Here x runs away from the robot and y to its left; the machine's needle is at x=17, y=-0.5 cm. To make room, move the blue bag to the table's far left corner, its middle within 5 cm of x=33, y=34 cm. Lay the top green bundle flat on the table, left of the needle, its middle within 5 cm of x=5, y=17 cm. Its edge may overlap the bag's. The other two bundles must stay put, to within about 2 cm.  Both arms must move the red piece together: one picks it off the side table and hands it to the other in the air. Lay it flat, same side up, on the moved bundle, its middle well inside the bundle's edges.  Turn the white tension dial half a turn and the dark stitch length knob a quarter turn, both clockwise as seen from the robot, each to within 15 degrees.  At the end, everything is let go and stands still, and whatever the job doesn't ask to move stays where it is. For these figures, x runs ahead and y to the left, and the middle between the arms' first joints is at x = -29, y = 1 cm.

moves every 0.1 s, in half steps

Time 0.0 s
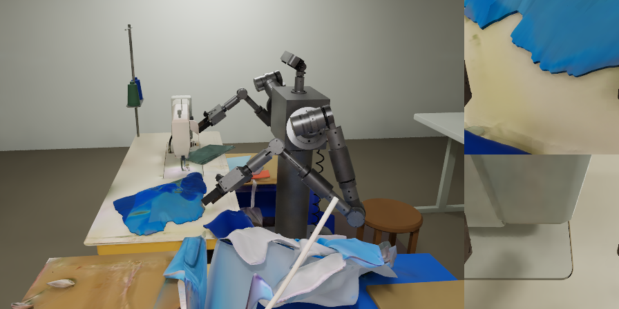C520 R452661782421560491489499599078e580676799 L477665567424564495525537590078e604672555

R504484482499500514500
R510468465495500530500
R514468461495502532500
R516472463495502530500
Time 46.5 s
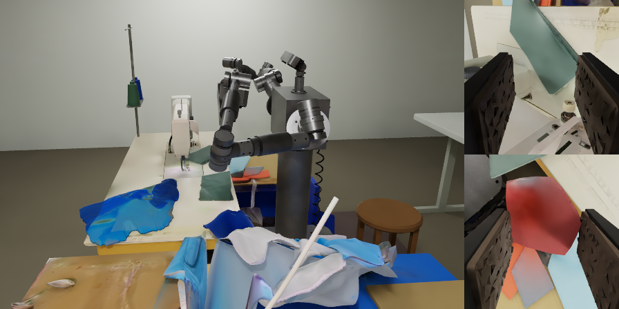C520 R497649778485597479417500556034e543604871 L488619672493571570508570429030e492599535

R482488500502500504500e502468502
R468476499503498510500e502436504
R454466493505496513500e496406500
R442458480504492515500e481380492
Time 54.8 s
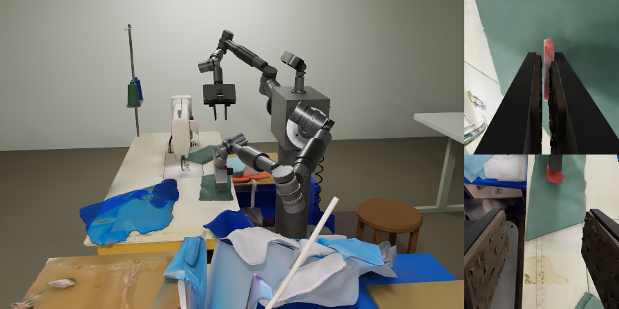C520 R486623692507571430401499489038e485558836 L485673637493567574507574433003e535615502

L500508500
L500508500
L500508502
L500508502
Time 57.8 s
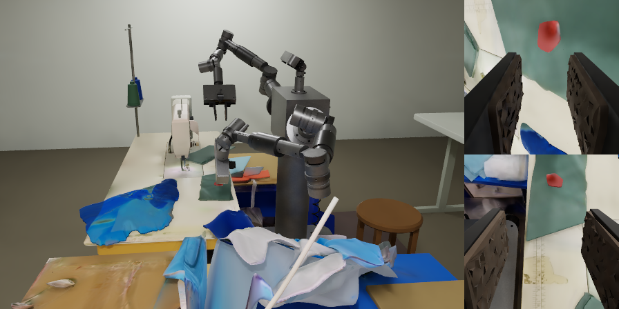C520 R487624692508572431401497486038e484558834 L487659618493567574507574433022e553599495

R528550497520466524500e463494448
R536570500528450537500e450490420
R532586503537440548500e445484394
R519594508544430557500e449474370
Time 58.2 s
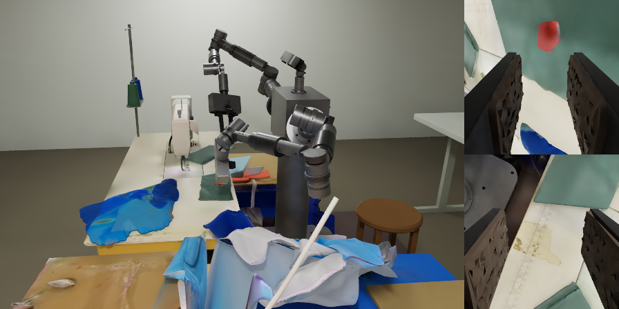C520 R493641693505588454419477446038e475555815 L487659618493567574507574433022e553599495

R501590512547424565500e461468351
R474578513551422572500e479462337
R453558509554422576500e500458327
R436528497554426578500e522458327
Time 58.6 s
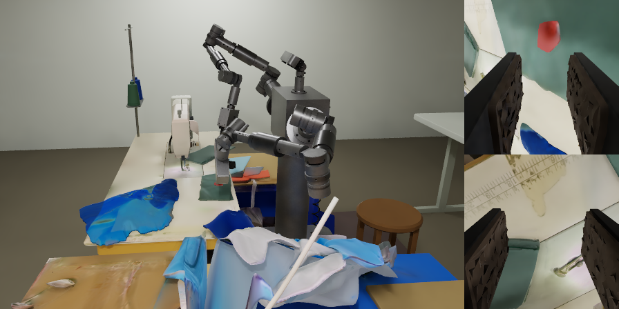C520 R485655696470594485479479405038e472547782 L487659618493567574507574433022e553599495

R429502484554432578500e540464333
R432480473550440576500e554470347
R443462464541448569500e562476372
R458456461534460558500e559484400
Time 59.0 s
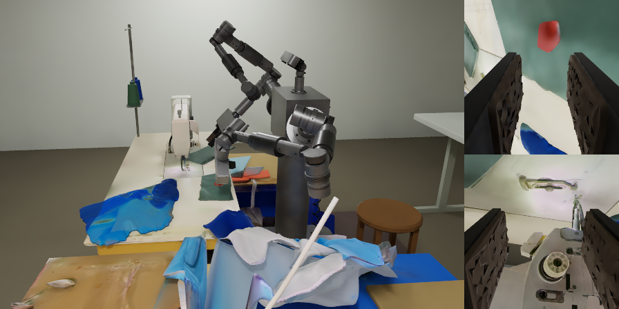C520 R471650690429570493524515404038e482541753 L487659618493567574507574433022e553599495

R473462467525472545500e548492423
R488476479513484526500e531496457
R497492492505494509500e512498485
hold
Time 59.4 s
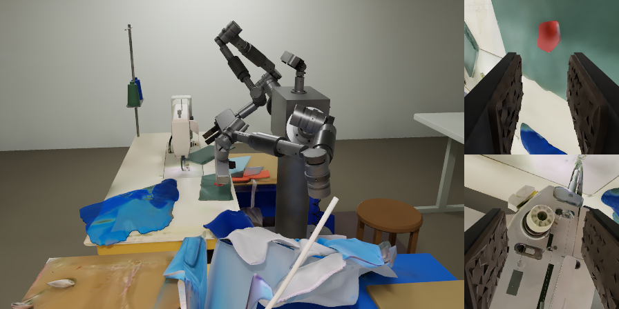C520 R469646686419558491530528409038e488541743 L487659618493567574507574433022e553599495

hold
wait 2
R492504499499500514500
R486508499497500526500
R492506497498498518500
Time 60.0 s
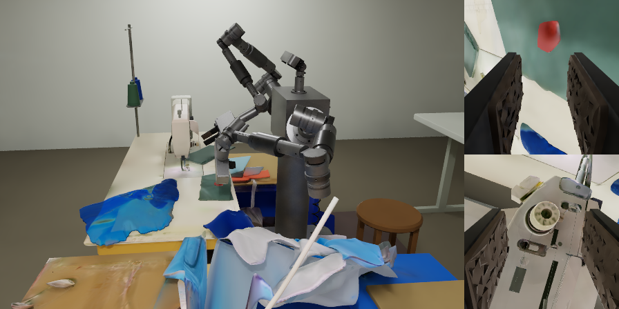C520 R467647686413548490527530408038e491543736 L487659618493567574507574433022e553599495

R492506499500498516500
R488506499498500522500
R492508497498500520500
R492506499500500518500
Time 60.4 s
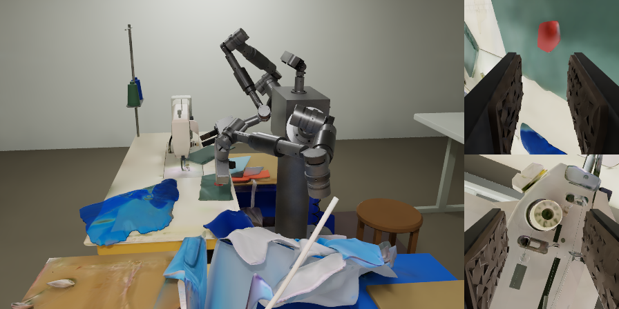C520 R464648686407535490522532408038e495547727 L487659618493567574507574433022e553599495

R492506499500498518500
R492506499498498516500
R492506499499500512500
R494504499499500512500
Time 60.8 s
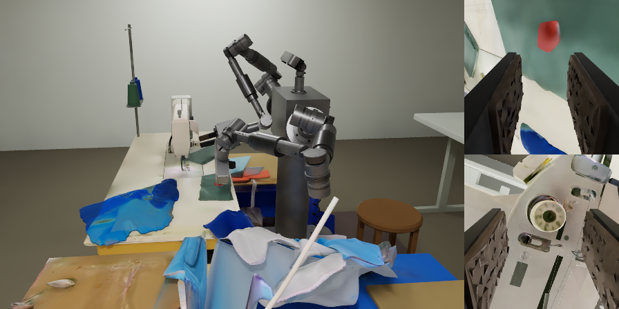C520 R462648686404524489519533408038e499552720 L487659618493567574507574433022e553599495

R496506500499500512500
R494506499499500512500
R494504499499500510500
R496504500501500510500
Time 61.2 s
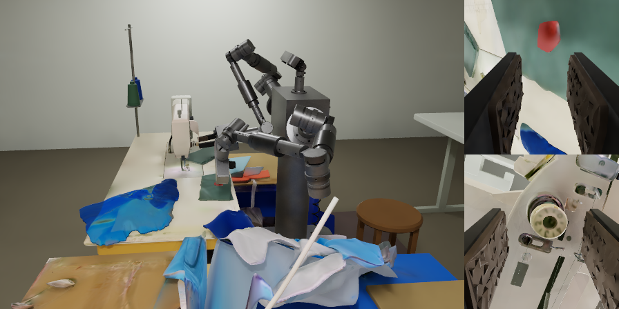C520 R461649686402515489516534407038e501557716 L487659618493567574507574433022e553599495

R496504500499500510500
R496504500499500508500
R494504499499500510500
R494504499499500510500
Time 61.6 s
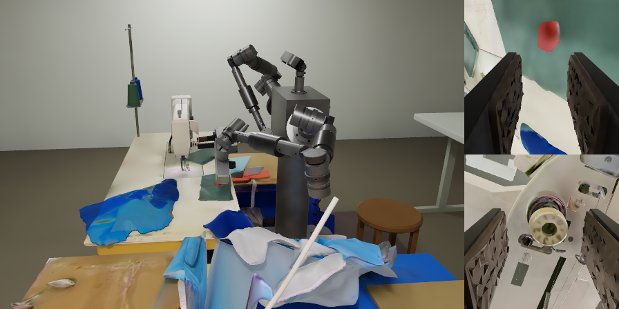C520 R460650685401508489513534407038e503561712 L487659618493567574507574433022e553599495

R496504500499500510500
R496504500499500510500
R496506500501498510500
R498504500499498506500
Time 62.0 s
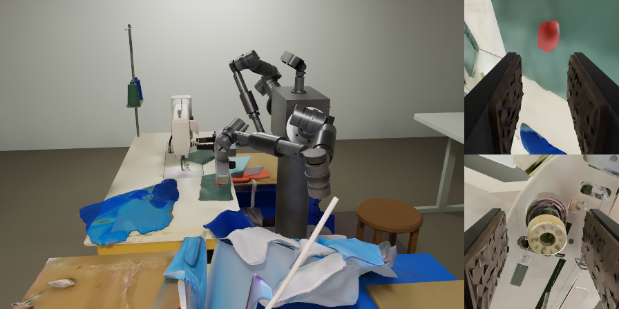C520 R459650685401501488511535407038e505565709 L487659618493567574507574433022e553599495

Re490510501
Re490506503
hold
hold
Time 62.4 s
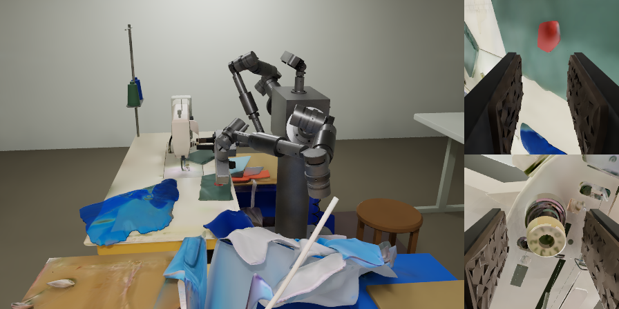C520 R459650685401500488511534407038e504567709 L487659618493567574507574433022e553599495

R500500500500500500495
R500500500500500500495
R500500500500500500490
R500500500500500500490
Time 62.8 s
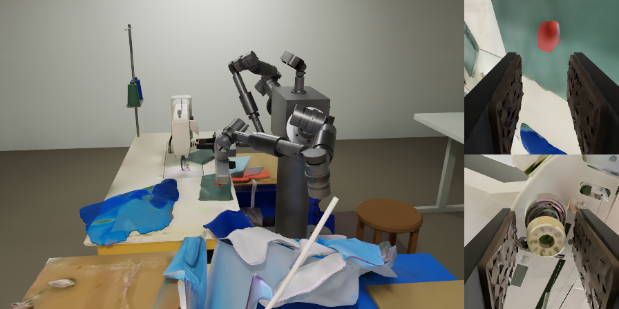C520 R459650685401500488511534407027e504567709 L487659618493567574507574433022e553599495

R500500500500500500490
R500500500500500500490
R500500500500502500491
R500500500500500500492
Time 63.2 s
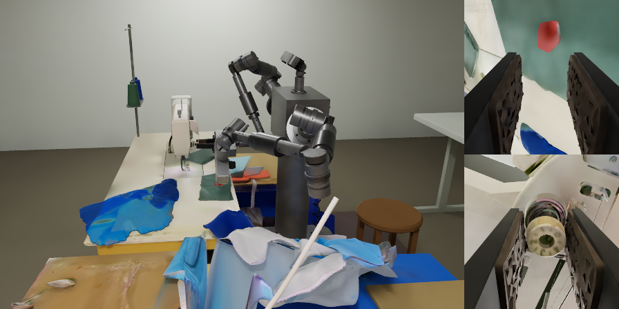C520 R459650685401500489511534407020e504567709 L487659618493567574507574433022e553599495

R500500500500500500495
R500500500500500500495
R500500500456500495505
R500500500410500491500
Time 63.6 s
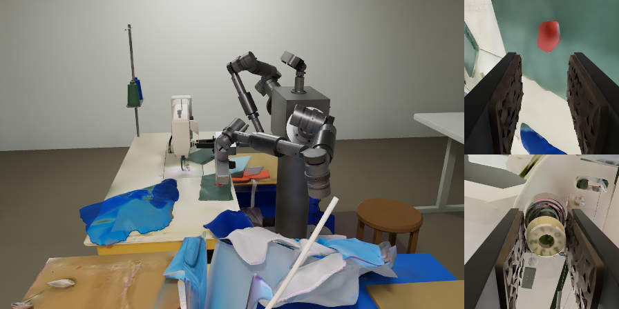C520 R459650685401500488512510401020e501568710 L487659618493567574507574433022e553599495

R500502502403500490500
R498502502403500488500
R498500500401500487500
R500502502401502489500
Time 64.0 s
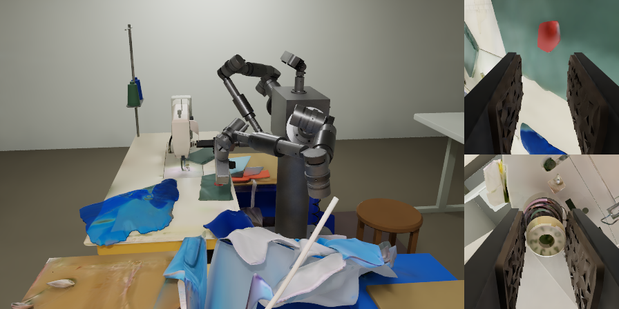C520 R459650685401500488509437423020e490575716 L487659618493567574507574433022e553599495

R500502502403502490500
R500502502403500488500
R500502502401500487500
R500502502401500489500
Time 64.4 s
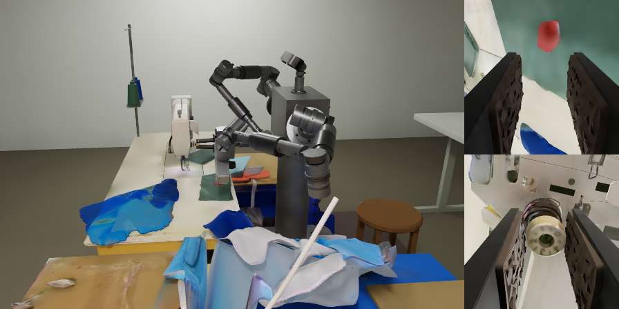C520 R459650685401500488501400490020e481584723 L487659618493567574507574433022e553599495

R500502502403500490500
R500502502403500488500
R500502502401500487500
R500502502401500489500
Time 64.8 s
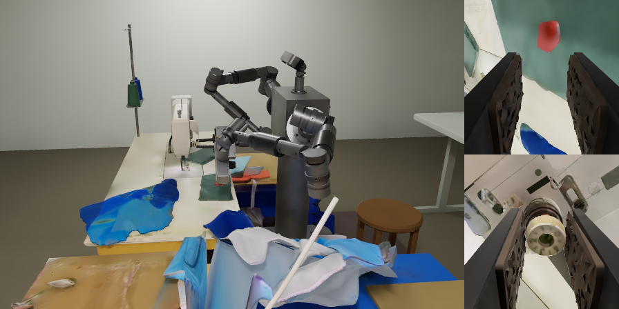C520 R459650685401499488493423563020e473595731 L487659618493567574507574433022e553599495

R500502502403502490500
R500502502403500488500
R500502500445500492500
R500502502492500499500
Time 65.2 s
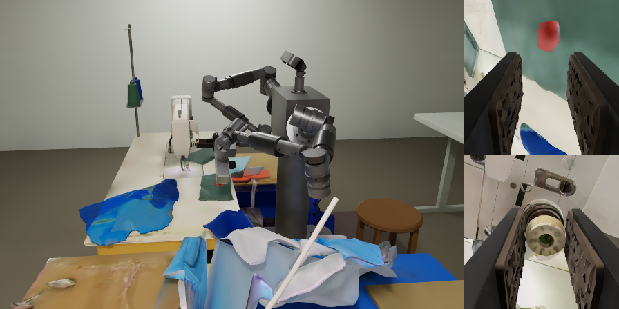C520 R459650685401500488489466593020e470604737 L487659618493567574507574433022e553599495

hold
hold
R500500500500500500518
R500500500500500500518
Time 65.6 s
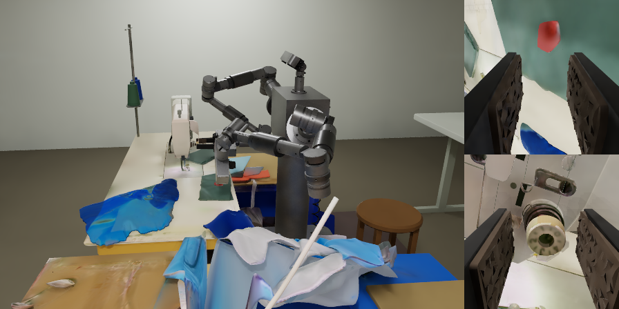C520 R459650685401499488489466593035e469604737 L487659618493567574507574433022e553599495

R500500500500500500505
hold
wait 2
R510492501501500486500
R522482500503500472500
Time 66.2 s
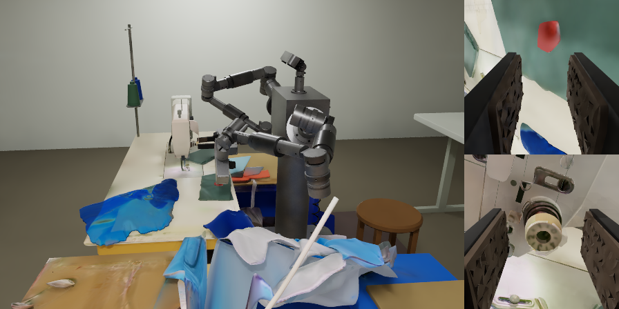C520 R461649686401507489487465593038e469604739 L487659618493567574507574433022e553599495

R526480503501500468500
R524478503501502468500
R524480503503502468500
R524480503501500468500
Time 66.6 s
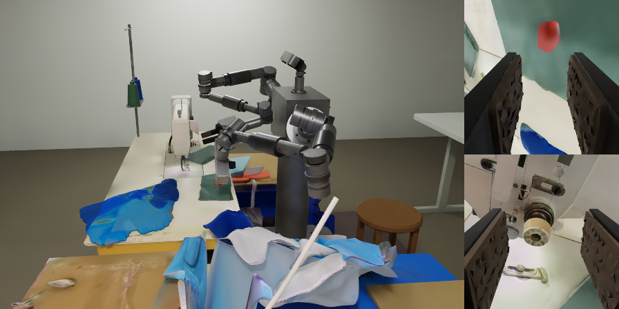C520 R466644686405530490480468592038e466602744 L487659618493567574507574433022e553599495

R524480505501500468500
R526480505503502468500
R514488501502502482500
hold
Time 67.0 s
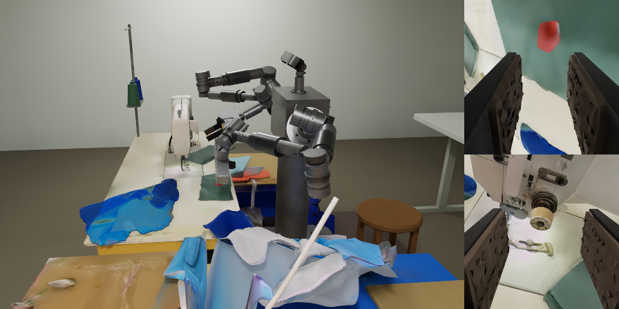C520 R470641686412546490474470592038e464602747 L487659618493567574507574433022e553599495

hold
hold
hold
hold
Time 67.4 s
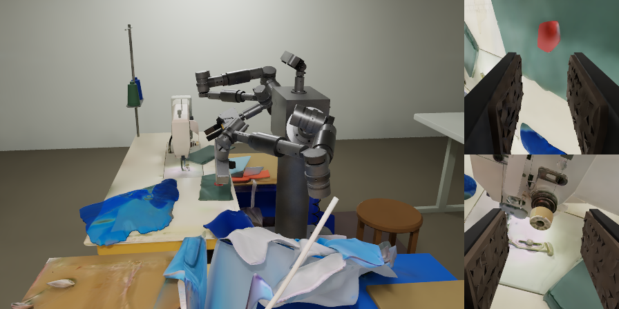C520 R470641686412546490474470592038e464602747 L487659618493567574507574433022e553599495

hold
hold
hold
hold
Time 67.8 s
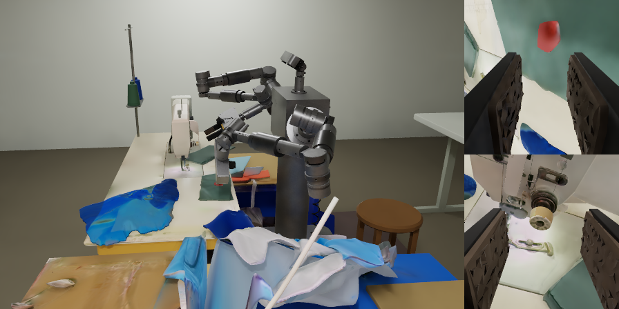C520 R470641686412546490474470592038e464602747 L487659618493567574507574433022e553599495

hold
hold
hold
hold
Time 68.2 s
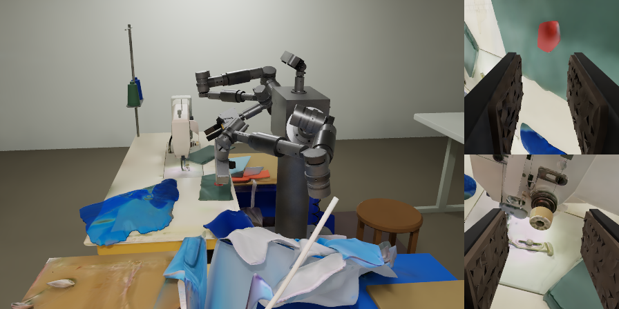C520 R470641686412546490474470592038e464602747 L487659618493567574507574433022e553599495

done
